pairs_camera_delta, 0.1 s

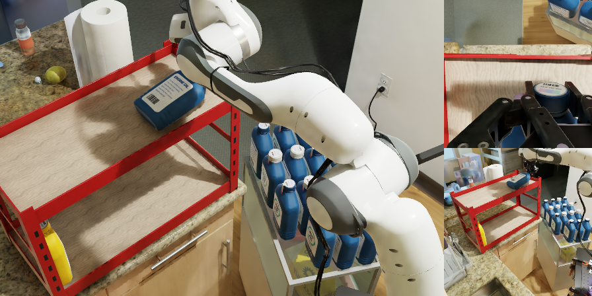R -37 -188 1438, -4 39 92, 62 74 -28, 39. Camera 1315, 0 -70 -72

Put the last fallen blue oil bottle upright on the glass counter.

position x=+14 y=-18 z=-47 rotation rx=+4.1 ry=+0.9 rz=+0.4 grip=-39
